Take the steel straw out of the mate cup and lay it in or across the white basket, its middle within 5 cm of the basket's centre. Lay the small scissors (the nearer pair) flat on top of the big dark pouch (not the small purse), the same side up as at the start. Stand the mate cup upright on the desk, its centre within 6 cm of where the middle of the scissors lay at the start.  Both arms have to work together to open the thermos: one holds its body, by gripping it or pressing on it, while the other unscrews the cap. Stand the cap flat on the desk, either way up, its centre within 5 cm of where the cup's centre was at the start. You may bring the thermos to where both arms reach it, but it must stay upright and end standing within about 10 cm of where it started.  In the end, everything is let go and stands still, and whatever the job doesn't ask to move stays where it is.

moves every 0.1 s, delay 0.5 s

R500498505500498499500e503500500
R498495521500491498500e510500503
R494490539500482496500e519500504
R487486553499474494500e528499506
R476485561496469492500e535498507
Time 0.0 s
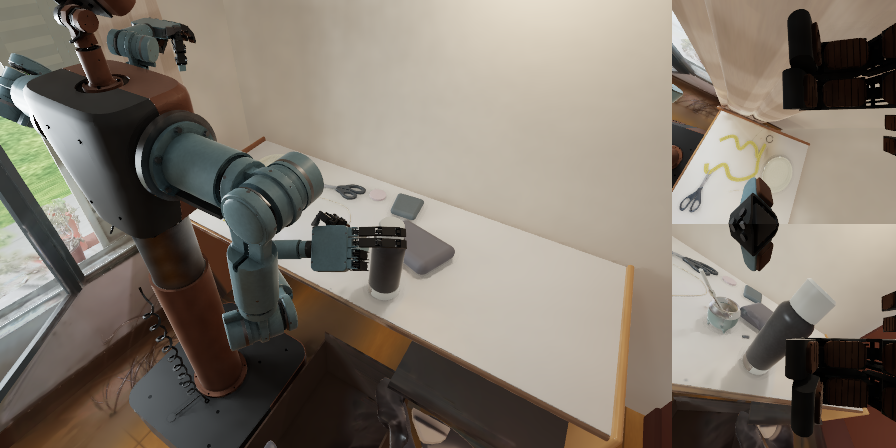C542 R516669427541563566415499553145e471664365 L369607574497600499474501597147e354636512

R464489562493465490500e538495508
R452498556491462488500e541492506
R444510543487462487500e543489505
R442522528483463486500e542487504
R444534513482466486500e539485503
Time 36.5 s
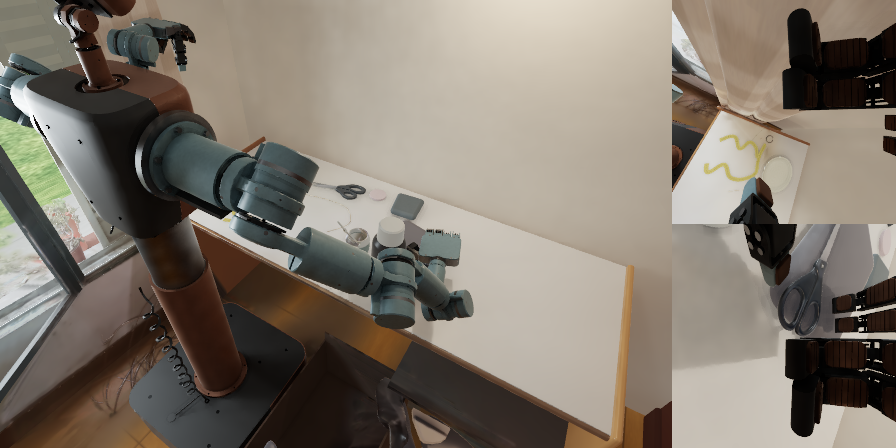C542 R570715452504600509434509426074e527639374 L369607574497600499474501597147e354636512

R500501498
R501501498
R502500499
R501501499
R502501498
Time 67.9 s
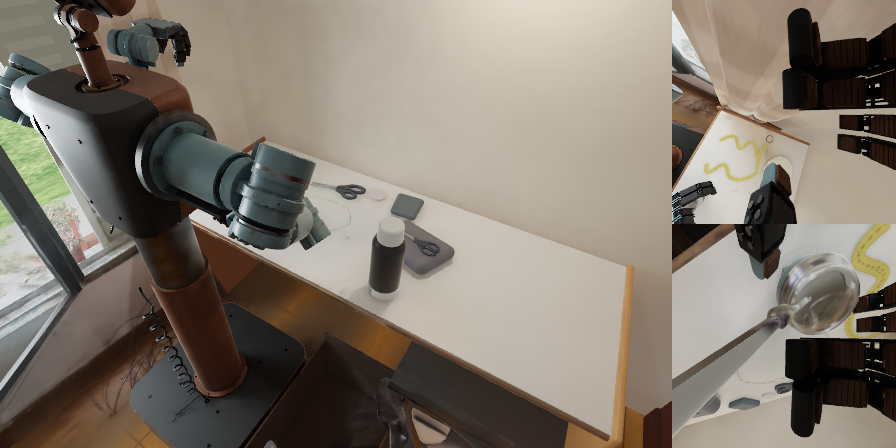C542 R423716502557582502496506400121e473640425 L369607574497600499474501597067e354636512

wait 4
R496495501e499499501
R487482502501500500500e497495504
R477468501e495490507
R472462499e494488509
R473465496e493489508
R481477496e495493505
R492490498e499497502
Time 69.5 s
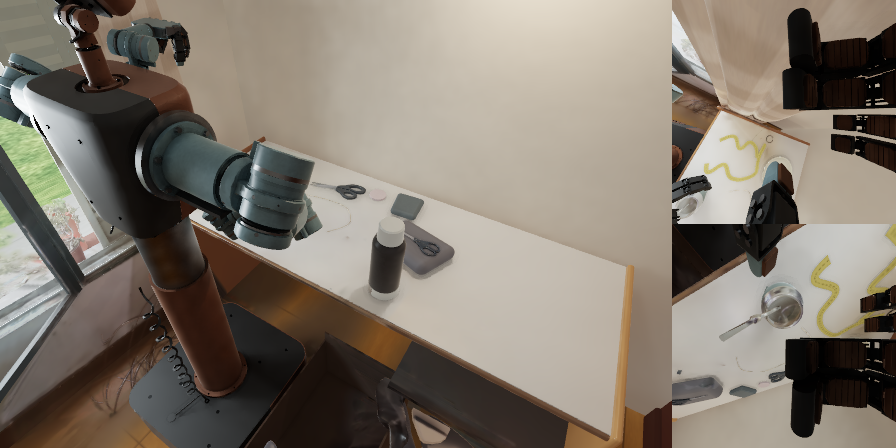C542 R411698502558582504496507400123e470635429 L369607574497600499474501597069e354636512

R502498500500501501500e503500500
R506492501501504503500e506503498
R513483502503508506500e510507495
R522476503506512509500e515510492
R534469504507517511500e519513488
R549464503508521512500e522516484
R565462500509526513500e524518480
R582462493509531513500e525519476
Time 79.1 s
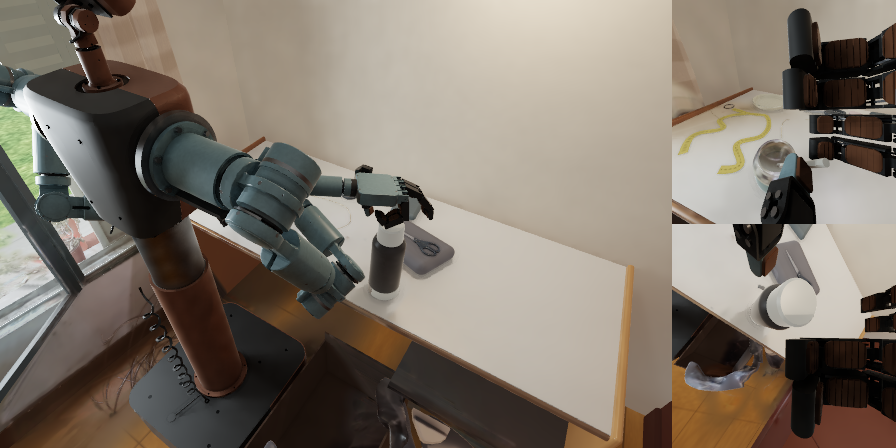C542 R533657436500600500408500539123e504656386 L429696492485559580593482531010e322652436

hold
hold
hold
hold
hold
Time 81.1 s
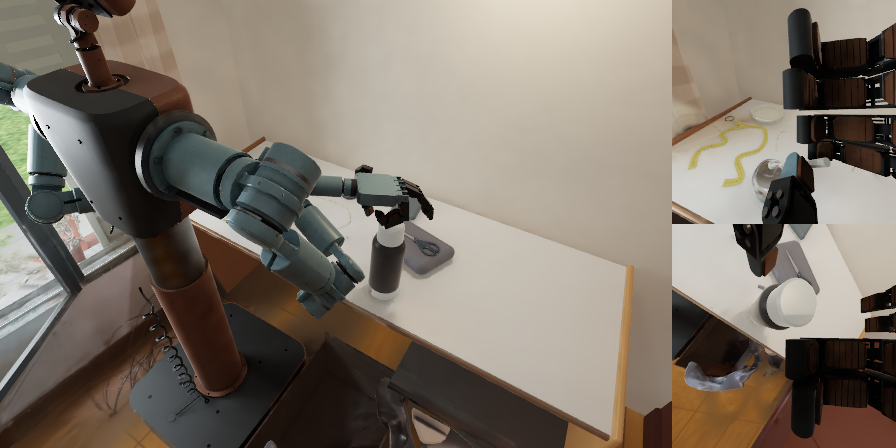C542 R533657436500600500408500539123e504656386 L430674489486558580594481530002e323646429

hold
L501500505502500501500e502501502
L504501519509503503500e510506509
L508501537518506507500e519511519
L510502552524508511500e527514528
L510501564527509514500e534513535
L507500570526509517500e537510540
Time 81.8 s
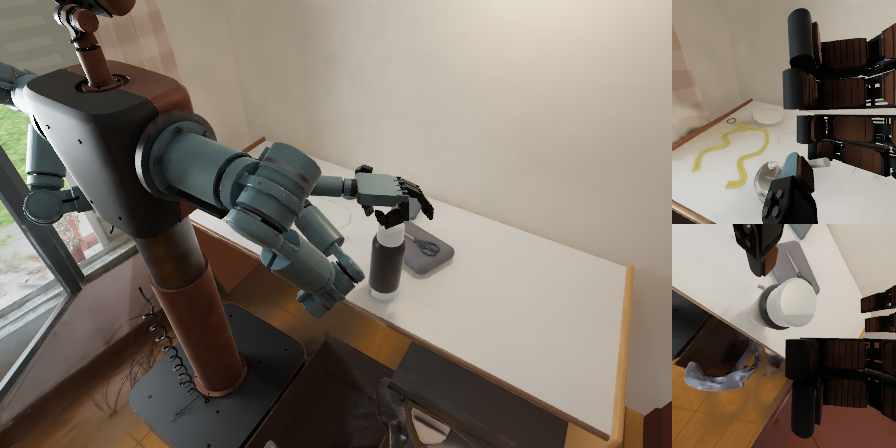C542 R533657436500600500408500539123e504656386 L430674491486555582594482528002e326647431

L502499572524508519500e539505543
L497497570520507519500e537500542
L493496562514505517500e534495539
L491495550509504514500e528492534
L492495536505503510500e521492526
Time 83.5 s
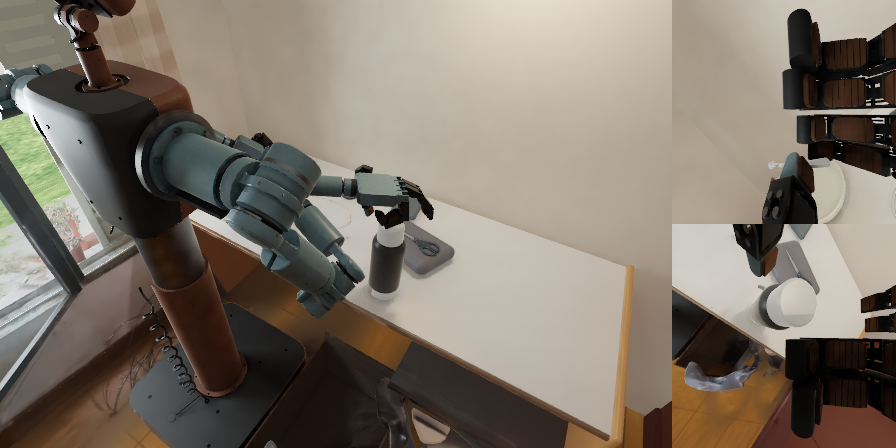C542 R533657436500600500408500539123e504656386 L430675548504490599596527499002e356649465

L498534525497499501500e506498524
L497534526497498501500e506496526
L497533525497498500500e506495527
L499529524497498498500e505494528
L500525522496498497500e505492529
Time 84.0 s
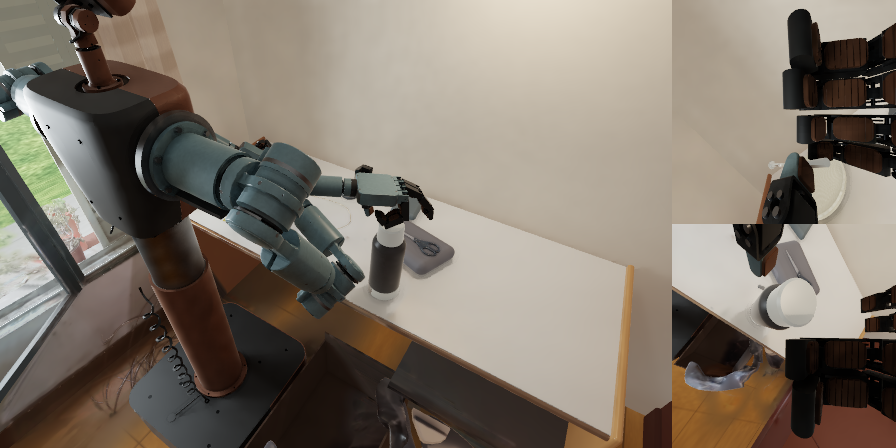C542 R533657436500600500408500539123e504656386 L430688557505492600595530497002e358648472

L502520519496497496500e505491528
L505514517496497495500e504490526
L507508514496497494500e503490525
L509503512497497494500e502490522
L510500509497498494500e502490519
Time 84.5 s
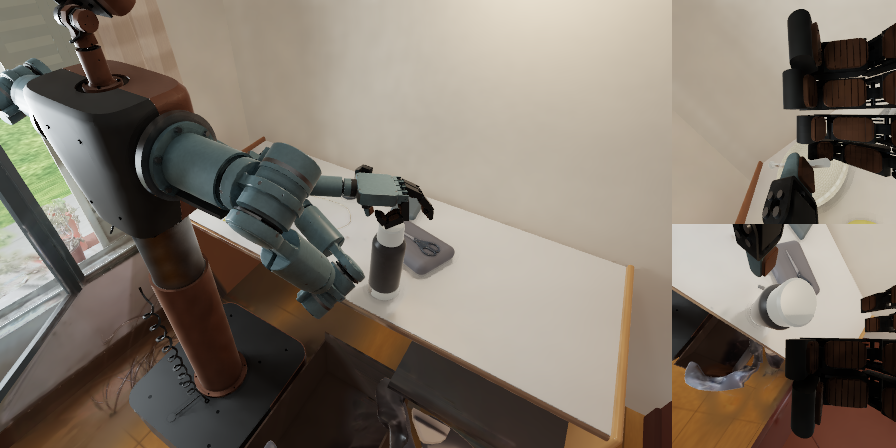C542 R533657436500600500408500539123e504656386 L429705569503497600596529498002e360645486

L509497507498498495500e501492516
L507497505499498496500e501494511
L505498502e500496507
L502499501e500498504
hold
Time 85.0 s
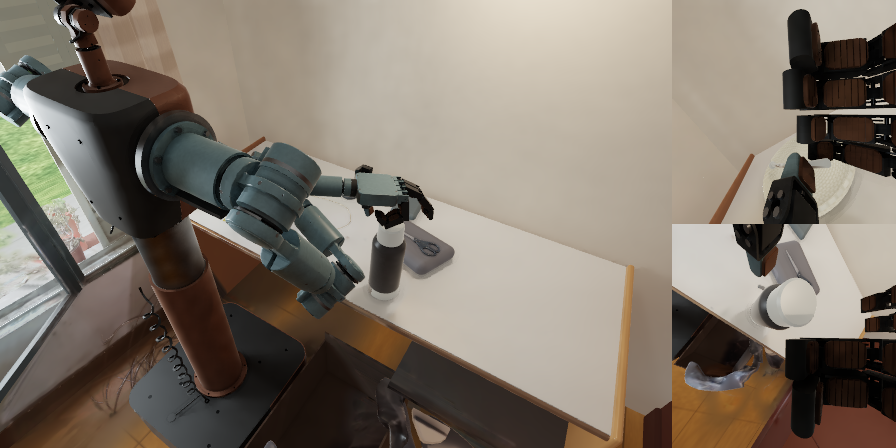C542 R533657436500600500408500539123e504656386 L433709576498503600598519501002e362641497

hold
hold
hold
L501502501e498499504
L502506502e495499511
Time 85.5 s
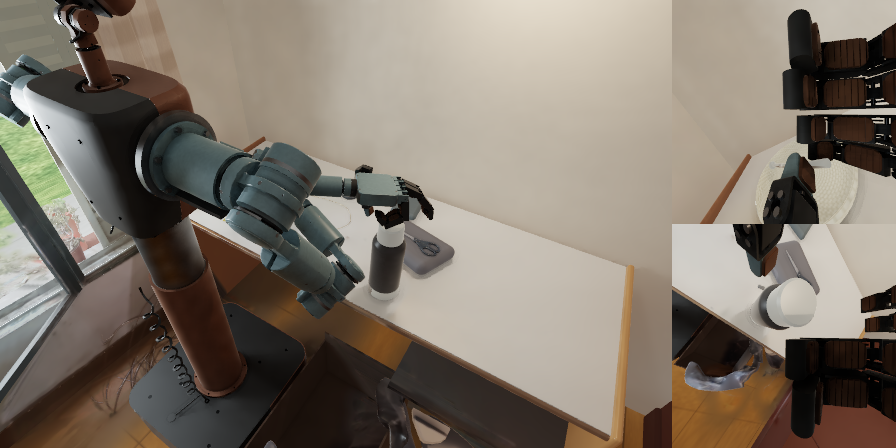C542 R533657436500600500408500539123e504656386 L435709577496504600599515503002e362639502

L501509504e492498518
L501510504e490497522
L501508503e490496521
L501505502e493497515
L500502501e496498508
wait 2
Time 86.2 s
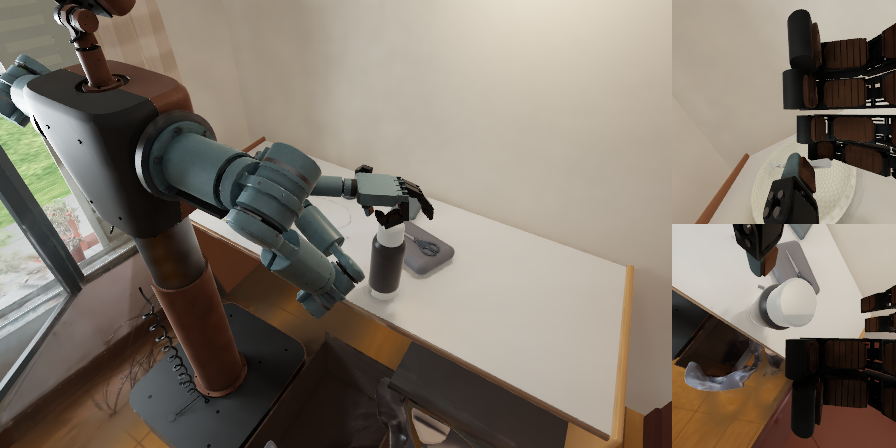C542 R533657436500600500408500539123e504656386 L436712578497504600599515503002e360638507

hold
hold
L500500500499500500540
L500500500499500500540
L500500500500500500525
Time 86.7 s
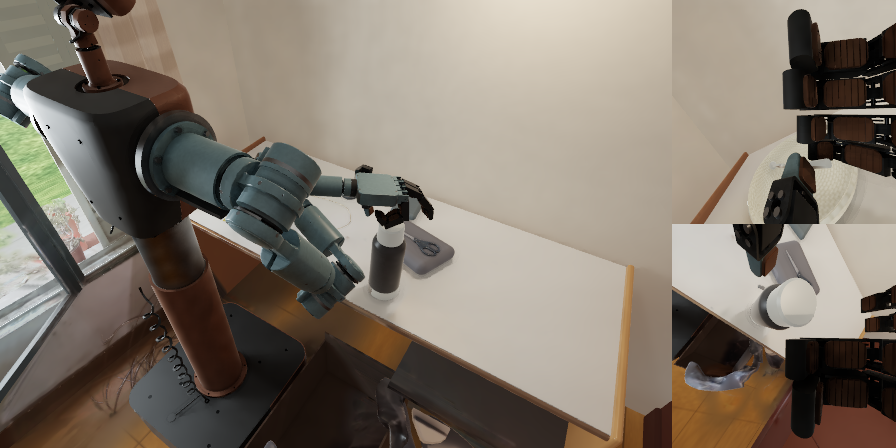C542 R533657436500600500408500539123e504656386 L436713579496504600599515503002e358637511

L500500501500500500506
hold
hold
hold
hold
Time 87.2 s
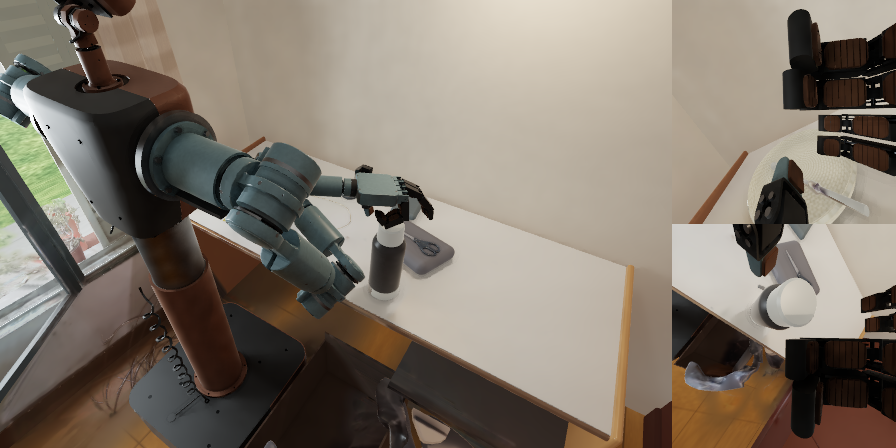C542 R533657436500600500408500539123e504656386 L436713579496505600599515503039e358637511

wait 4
L499499500e502501495
L499496499e506503488
L498493498e509504481
L498490495e511504476
L498487494e511503475
L498487494e509502478
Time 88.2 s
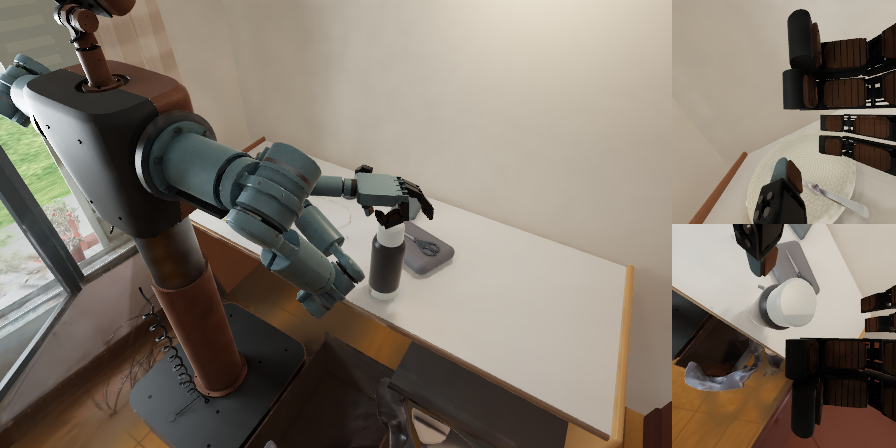C542 R533657436500600500408500539123e504656386 L436712580496504600599515503041e359638509

L498491495e506501486
L499496497e502500494
hold
hold
hold
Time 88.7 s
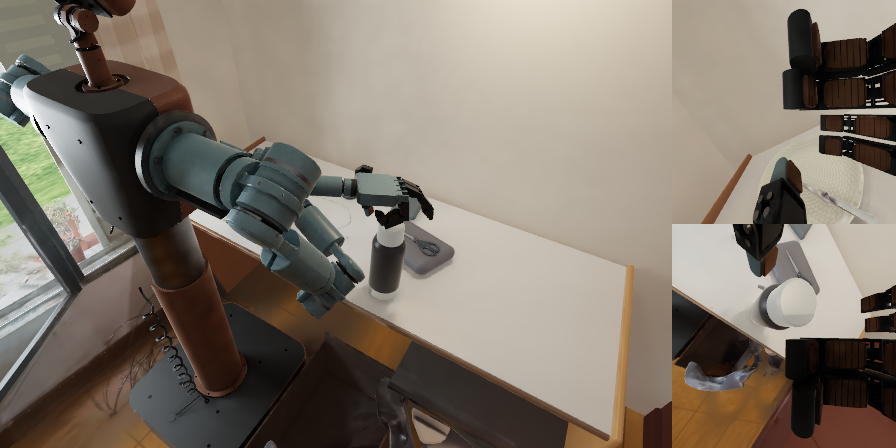C542 R533657436500600500408500539123e504656386 L435707578496504600599515503041e362639502

hold
hold
L497500503502501502500e499501500
L489501510510503507500e496505498
L479501519520505513500e493510495
L473498524529508519500e489515492
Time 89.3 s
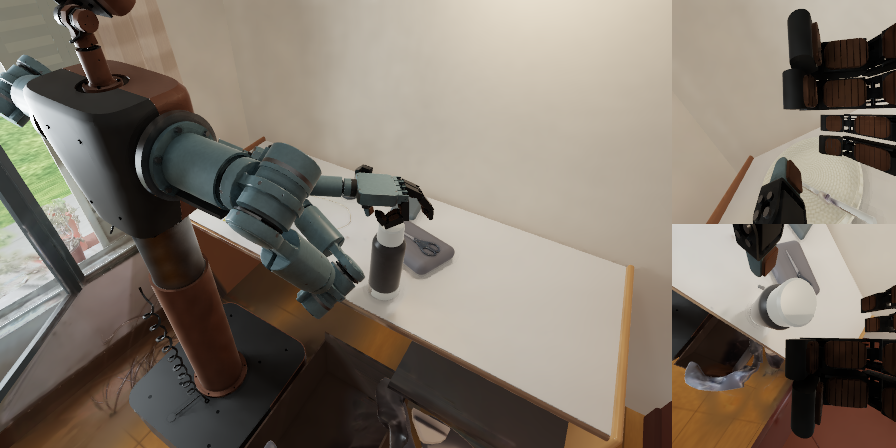C542 R533657436500600500408500539123e504656386 L435706577496504600599515503041e363639499

L472491524536512523500e485519489
L476483519540516526500e481521487
L484476511543520528500e478522485
L496470499546523529500e475522483
L507467484546524528500e473522481
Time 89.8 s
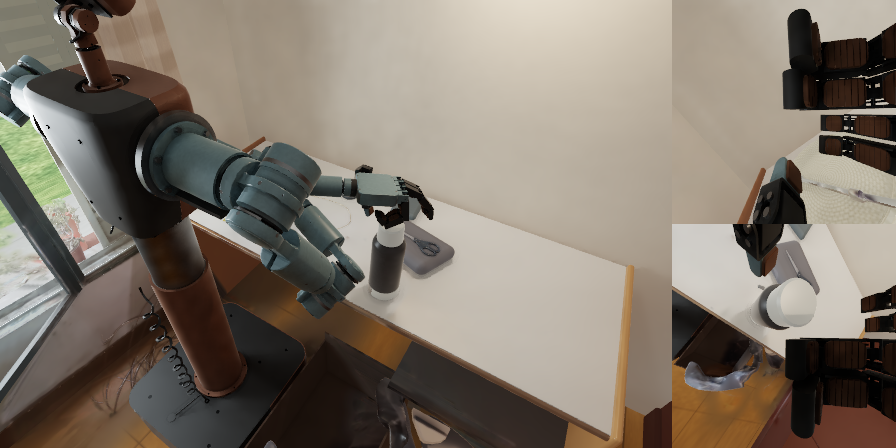C542 R533657436500600500408500539123e504656386 L427705585506476597595532502041e360643496

L517468468544525526500e472520480
L522470456542525524500e472518480
L523475448538523520500e473515481
L521479445533521516500e475512483
L517484449526518512500e478509486
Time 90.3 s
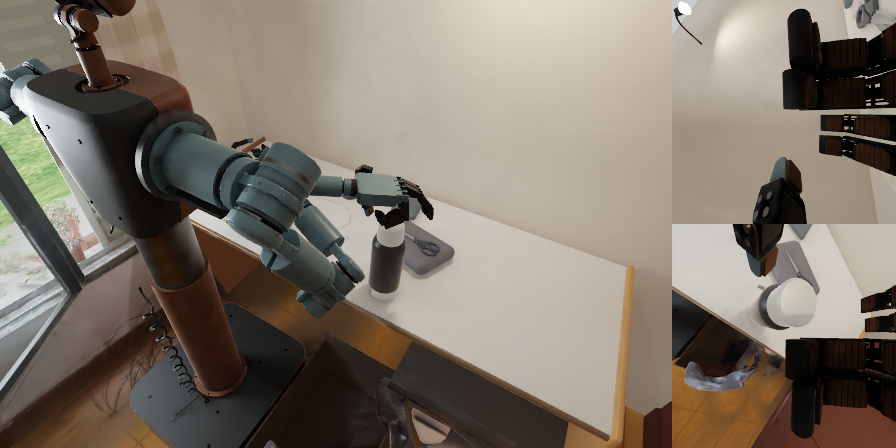C542 R533657436500600500408500539123e504656386 L422691587562432538569571515041e349654489

L512489460519513508500e484506490
L507494476511507504500e490503494
L503498491504502501500e496501498
hold
hold
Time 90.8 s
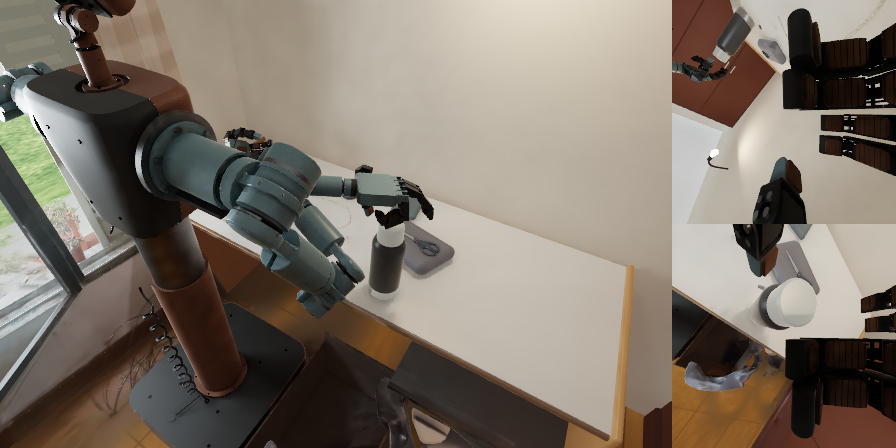C542 R533657436500600500408500539123e504656386 L434677561584458465554574541041e337661480

hold
hold
L504498493507503503500e497501502
L515495476524511511500e492502506
L525495454544520519500e486502511
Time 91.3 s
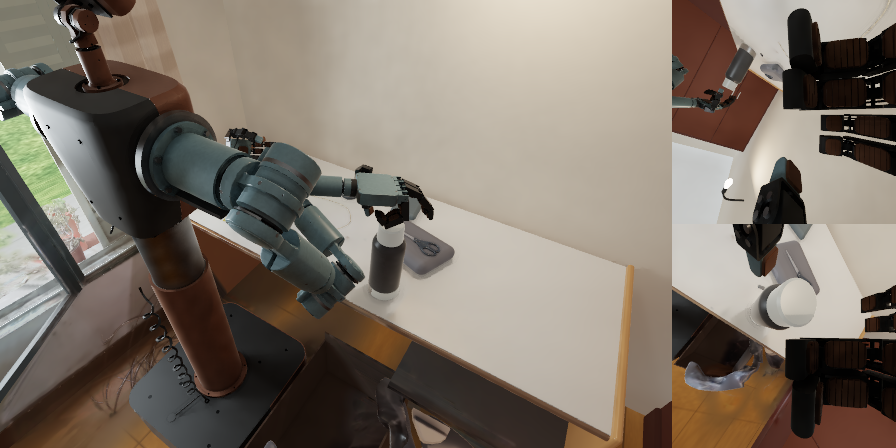C542 R533657436500600500408500539123e504656386 L436676555583465456554571545041e332662479

L526498437557525521500e481502515
L520504430559527518500e479502517
L511508437551524514500e482501515
L504508459532515508500e488500509
L500504484511506502500e495500504
L500500497
hold
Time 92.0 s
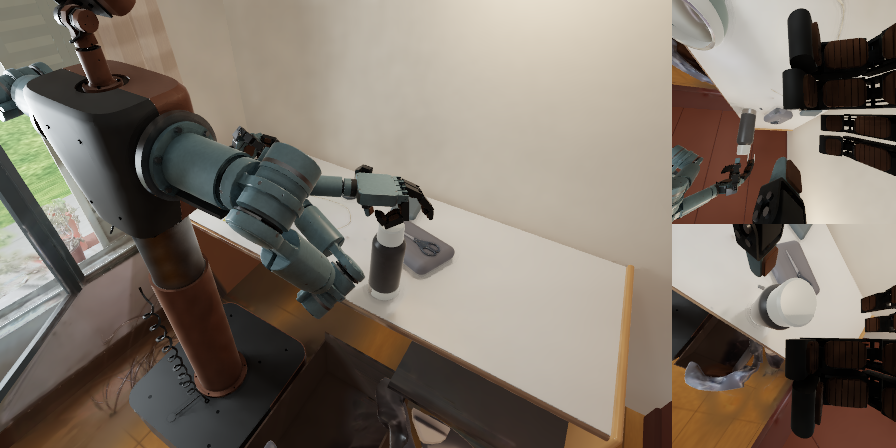C542 R533657436500600500408500539123e504656386 L446676529560540431558538572041e326663483

hold
hold
R500507500e498502495
R499523498e494506484
R498536495e492508476
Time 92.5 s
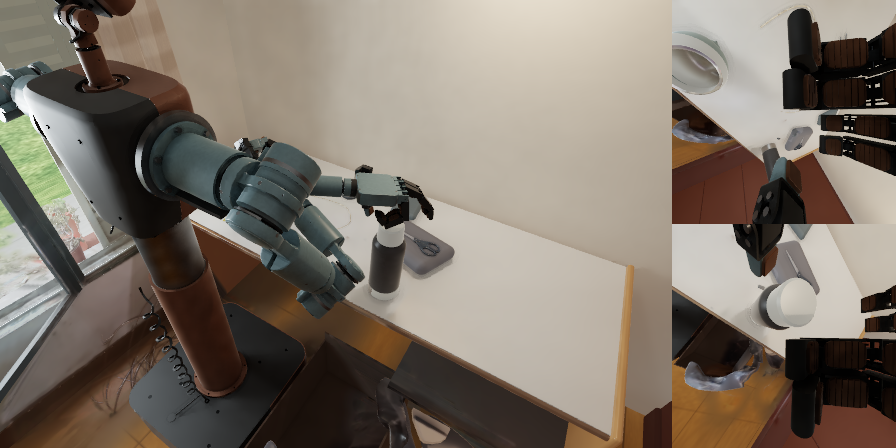C542 R533658436500600500408500539123e503656384 L447677519548562438566521572041e322663486

R498531493e493506480
R499515495e497503490
R499503499
R500500500
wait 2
R500500500500500500460 L500500500500500500540
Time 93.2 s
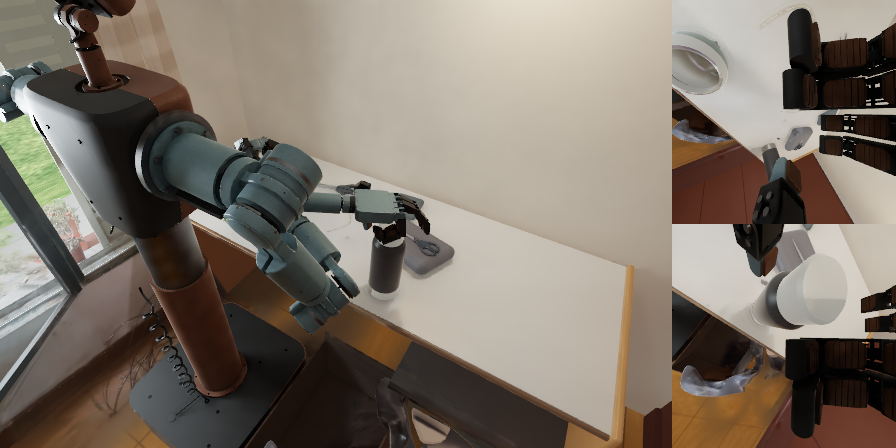C542 R532669434500600501408500539123e501658378 L447677519548562438566521572041e322663486

R500500500500500500460 L500500500500500500540
R500500500500500500460 L500500500500500500540
R500500500500500500460 L500500500500500500540
R500500500500500500460 L500500500500500500540
R500500500500500500460 L500500500500500500532
R500500500500500500460 L500501500500500500518
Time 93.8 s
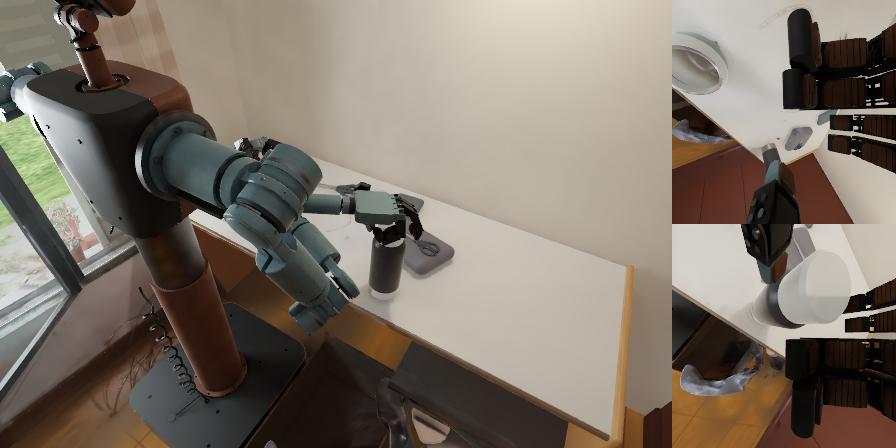C542 R532669434500600501408500539072e501658378 L447677519548562438566521572085e322663486

R500500500500500500460 L500500500500500500506
hold
hold
hold
hold
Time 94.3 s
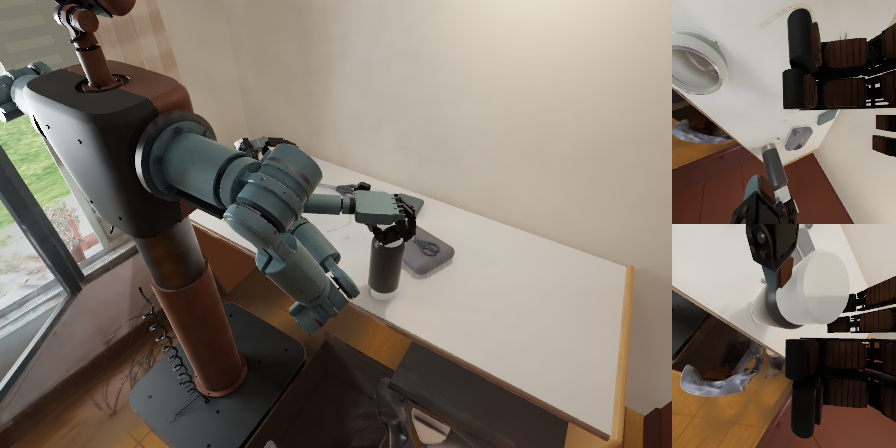C542 R532669434500600501408500539064e501658378 L447677519548562438566521572141e322663486

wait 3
R500492500e502499504
R500478500e505496512
R500475501e506495514
R500486502e503497508
R501496501
hold
hold
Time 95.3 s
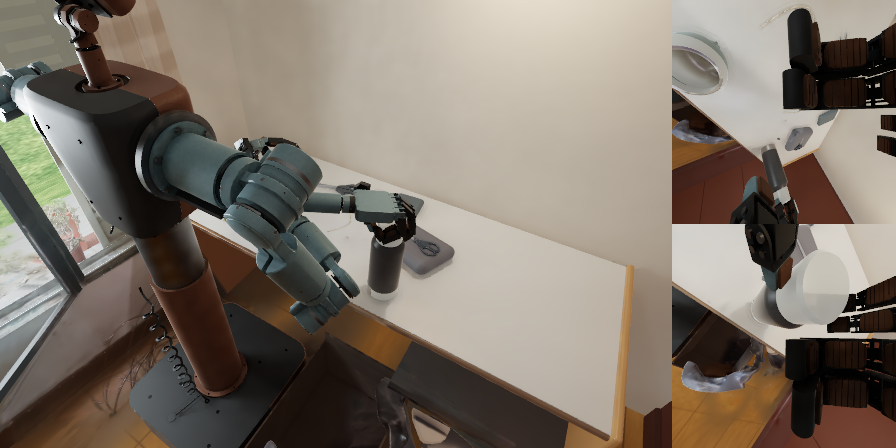C542 R532666434500600498408501538064e501658379 L447678519548562438566521572142e322663486

hold
R494502510500498500490e496501505
R478507535499491501490e487502518
R456510566499482502490e475501534
R433509589499476502490e464498546
R413504599499472502490e454492553
R399495598500469501490e450485551
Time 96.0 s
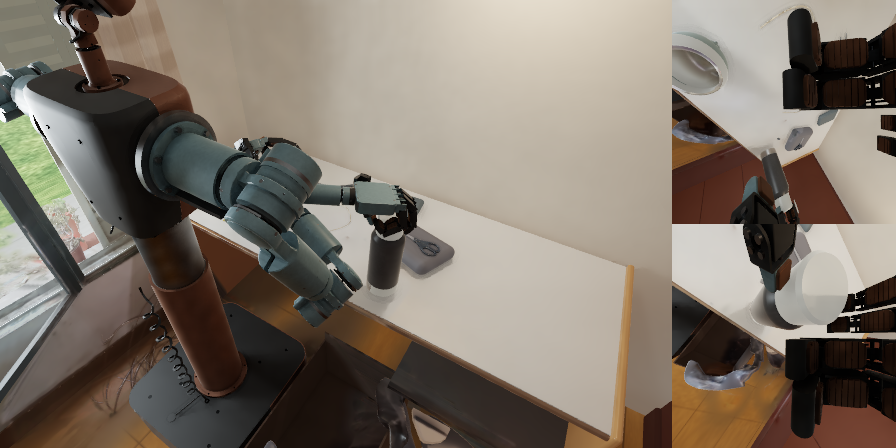C542 R530663437500600499407500536063e498657387 L447678519548562438566521572142e322663486

R395486586502471500490e450479545
R402481568503475499490e454477537
R421481547502480499490e463479526
R452486526501488499490e477486514
R482493509501496499490e491494505
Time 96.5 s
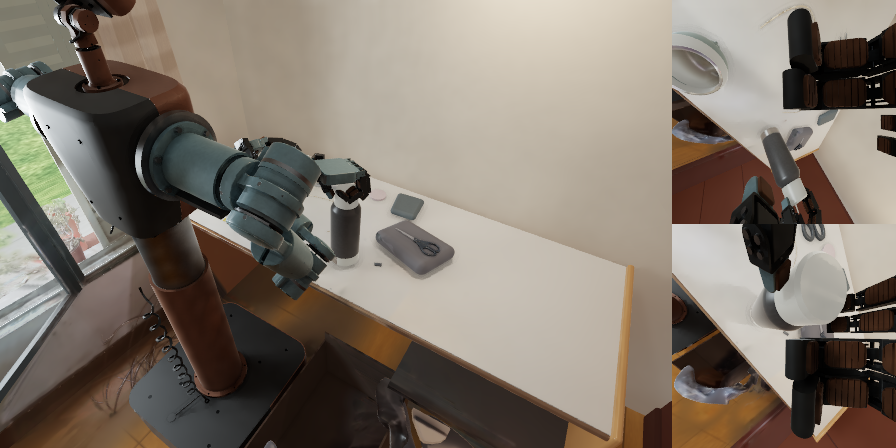C542 R494666480498600496400498493063e483654404 L447678519548562438566521572142e322663486

R497499501
hold
hold
hold
hold
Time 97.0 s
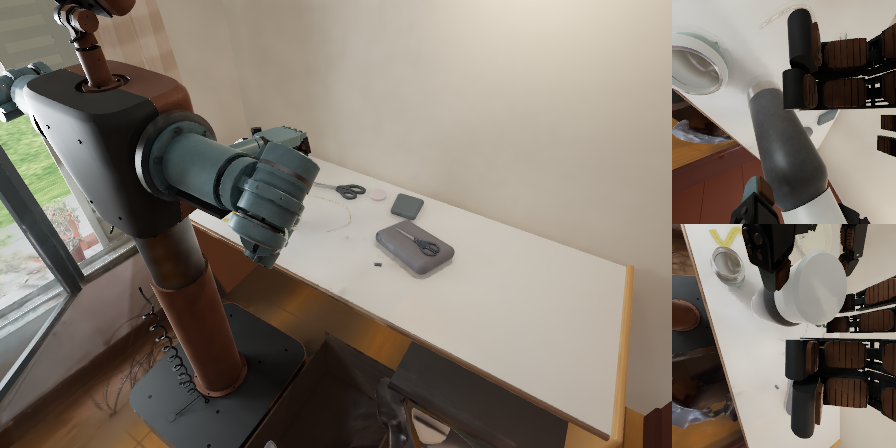C542 R460659503499600500407499463063e467646417 L447678519548562438566521572142e322663486

R499510503e500501499
R499529507e498503496
R500533507e498505494
R501517502e499503497
R500503500
